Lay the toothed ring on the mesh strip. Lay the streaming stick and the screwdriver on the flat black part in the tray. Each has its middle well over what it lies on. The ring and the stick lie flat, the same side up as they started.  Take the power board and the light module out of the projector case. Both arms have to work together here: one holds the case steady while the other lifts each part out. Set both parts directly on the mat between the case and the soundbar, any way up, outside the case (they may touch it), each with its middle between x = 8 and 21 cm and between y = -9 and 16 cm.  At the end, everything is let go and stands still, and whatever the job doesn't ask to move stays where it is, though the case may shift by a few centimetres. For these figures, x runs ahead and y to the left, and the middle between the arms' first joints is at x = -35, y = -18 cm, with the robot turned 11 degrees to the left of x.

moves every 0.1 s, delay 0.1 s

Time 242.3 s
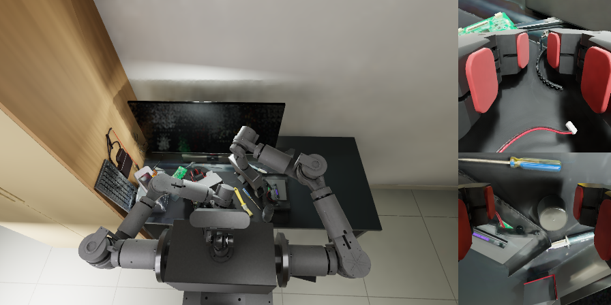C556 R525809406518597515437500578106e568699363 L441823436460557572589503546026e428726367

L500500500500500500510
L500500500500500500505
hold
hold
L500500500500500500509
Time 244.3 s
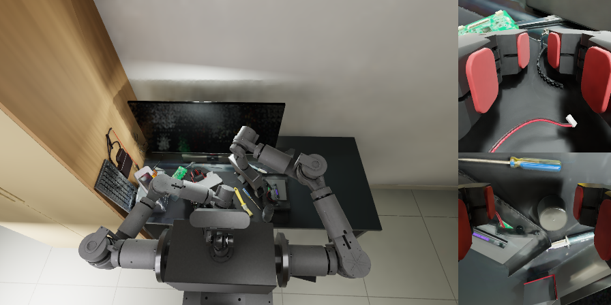C556 R525809406518597515437500578106e568699363 L442823435460557572589503546025e428727367

hold
hold
hold
hold
L500500500500500500505
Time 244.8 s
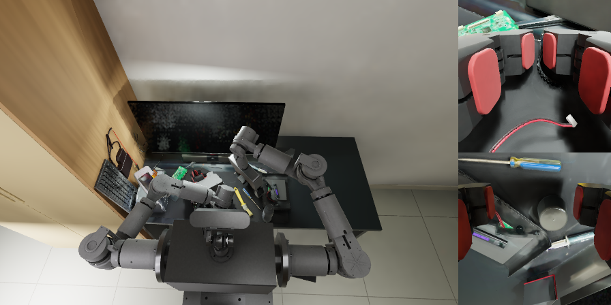C556 R525809406518597515437500578106e568699363 L442823435460557572589503546029e428728367

hold
L500501500500500500468
L501503500500500500470
L500504500
L500503500
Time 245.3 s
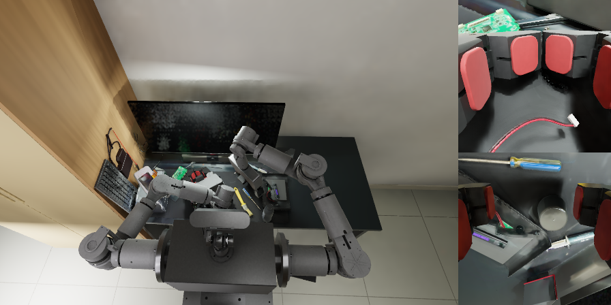C556 R525809406518597515437500578106e568699363 L441824435460557572588503547001e428729367

L500503500e497512500
L500504500e496515500
L500504500
L500502500
hold
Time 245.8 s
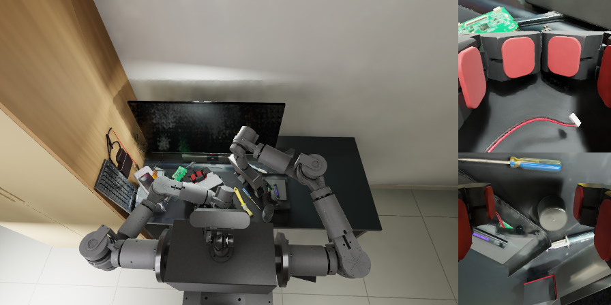C556 R525809406518597515437500578106e568699363 L442825435460556572589504546001e427732367

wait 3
L500496500
L500491499
L500484500
L500479500
L500477500
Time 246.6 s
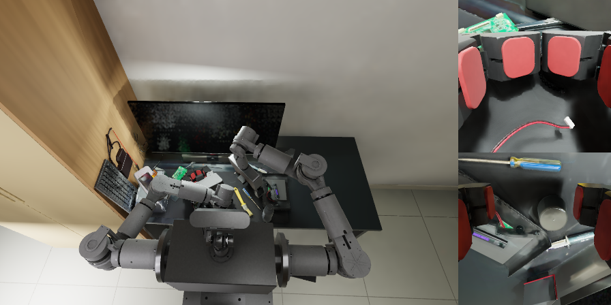C556 R525809406518597515437500578106e568699363 L442819435460557572588503547001e426729368

L499478500
L499488500e497498501
L500497500e499504500
hold
hold
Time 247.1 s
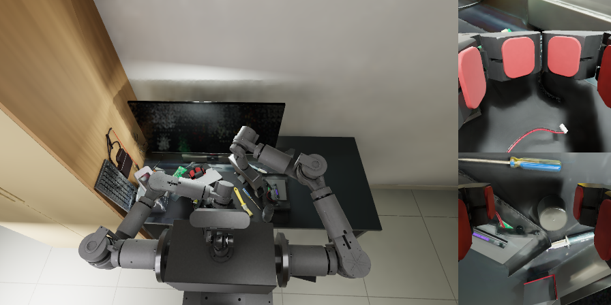C556 R525809406518597515437500578106e568699363 L442814435460557572588503547001e425727369

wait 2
L500503501500501500514
L501505502501502500513
L502508502501502500512
L503512502500503500495
L502513501500502500510
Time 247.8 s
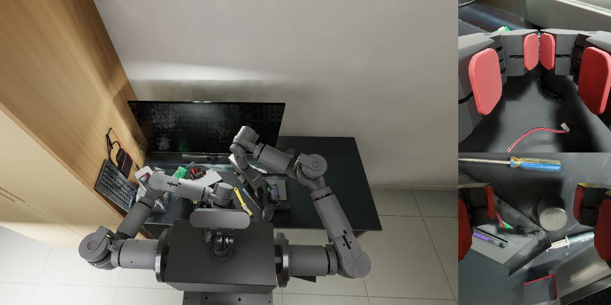C556 R525809406518597515437500578106e568699363 L442817435462556573590503544003e424729369

L501513500500501500510
L500511500500500500505e499514498
L500509500500500500505e498514498
L500507500500500500505
L500506500500500500509
